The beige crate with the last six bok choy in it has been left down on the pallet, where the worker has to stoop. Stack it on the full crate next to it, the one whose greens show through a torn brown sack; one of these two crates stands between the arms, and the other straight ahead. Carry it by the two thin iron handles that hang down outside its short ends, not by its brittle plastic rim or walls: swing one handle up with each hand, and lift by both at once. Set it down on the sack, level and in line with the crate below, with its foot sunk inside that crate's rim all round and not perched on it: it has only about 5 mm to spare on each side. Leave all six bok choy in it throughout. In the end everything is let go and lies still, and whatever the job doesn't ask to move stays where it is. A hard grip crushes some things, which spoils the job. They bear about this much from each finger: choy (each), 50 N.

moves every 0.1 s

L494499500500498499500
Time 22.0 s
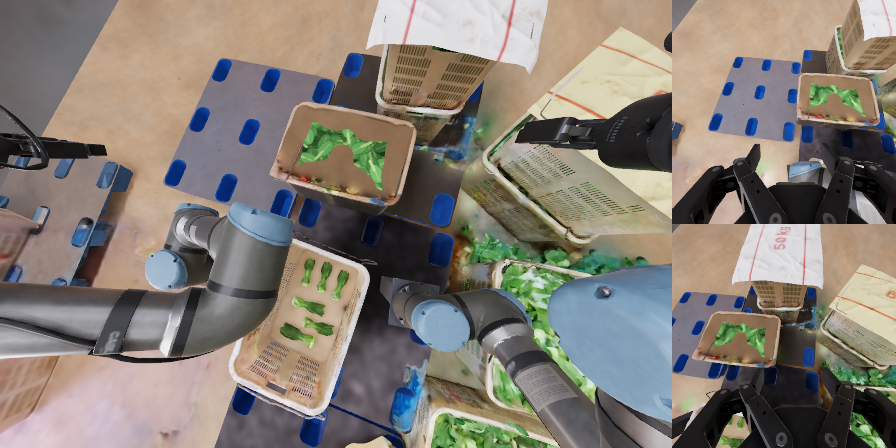C579 R580586300507586550598502483087 L358587309508588547599500483087

L478498499498492498500
L454496496496483495500
L428495489494474492500
L406494479494466490500
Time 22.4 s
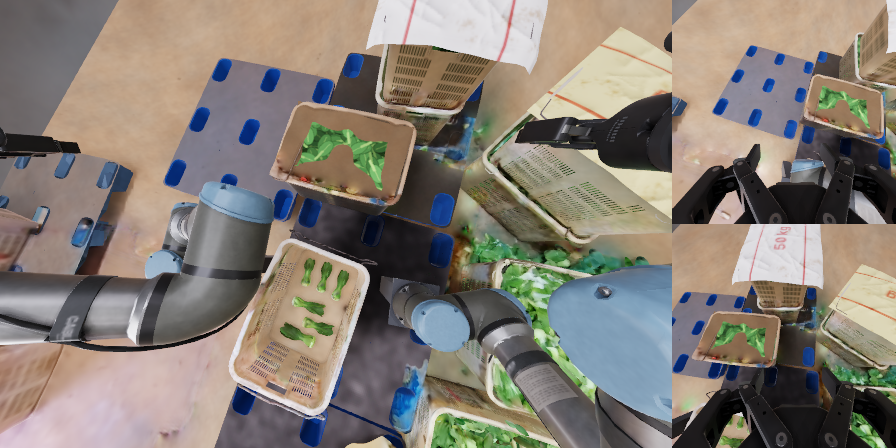C579 R580586300507586550598502483087 L340586306504590544600493506087

L389497465493459488500
L378501447493453486500
L373507426492449484500
L374513404493446484500
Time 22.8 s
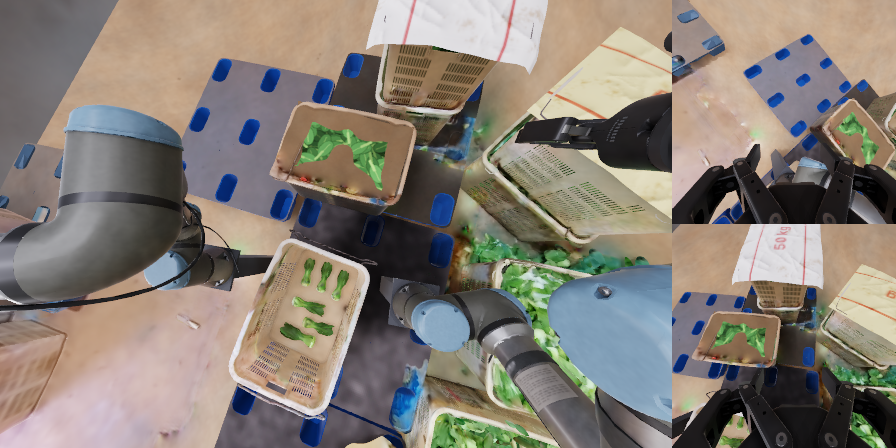C579 R580586300507586550598502483087 L302586291497593537582481555087

L420510432495465490500
L427515418496464490500
L429522397496459488500
L438520407497464489500
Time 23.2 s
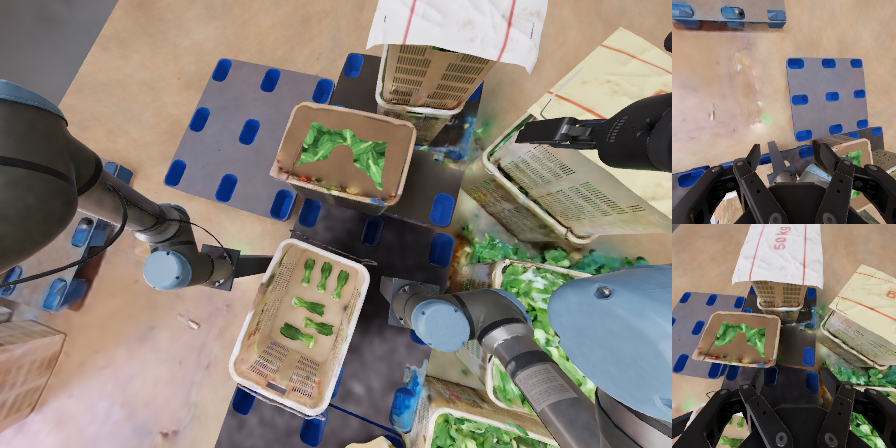C579 R580586300507586550598502483087 L270592259495596528539476589087

L452524402497465490500
L459530387496462489500
L465528398497466490500
L480529403498469491500
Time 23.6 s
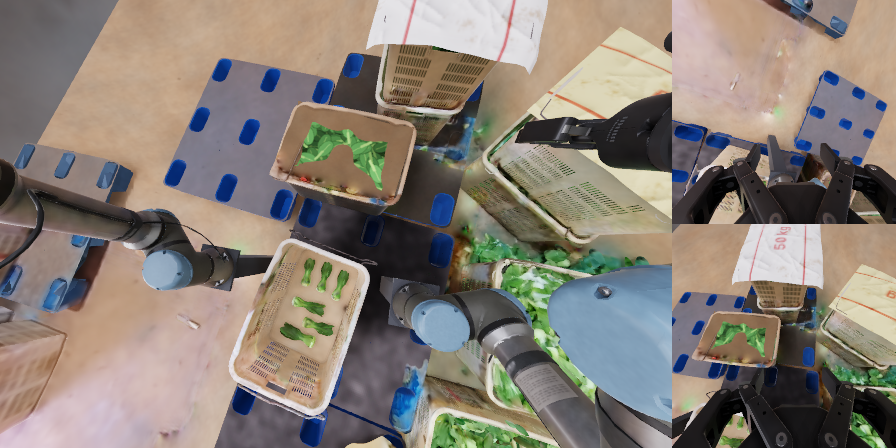C579 R580586300507586550598502483087 L254602220497597522492478597087

L489532398498468492500
L492543369497459489500
L503538393498467491500
L508530420498475493500
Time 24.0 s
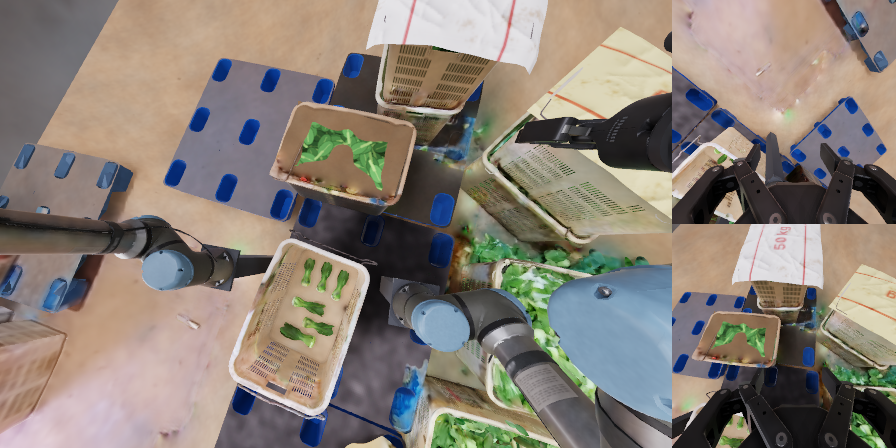C579 R580586300507586550598502483087 L252616180499598518448484584087

L508519450499485496500
L504508477499493498500
L501502493
L500500498
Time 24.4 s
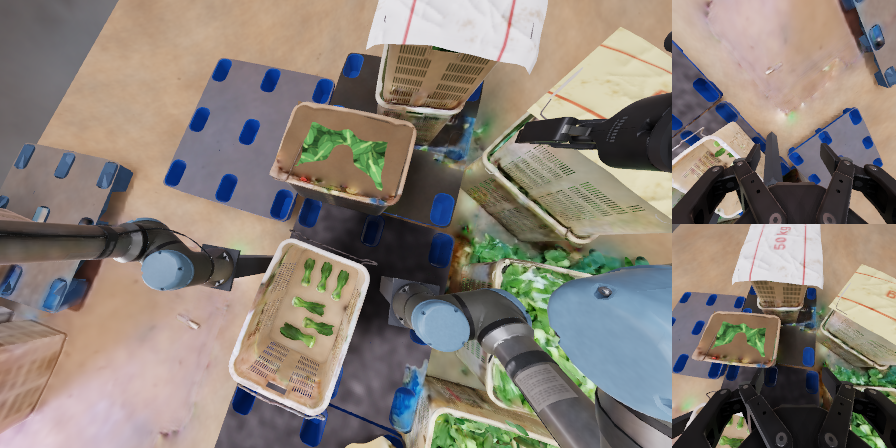C579 R580586300507586550598502483087 L253619171500598517440486579087

hold
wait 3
L502503492500498499500
L507511472500492497500
L516523443499483495500
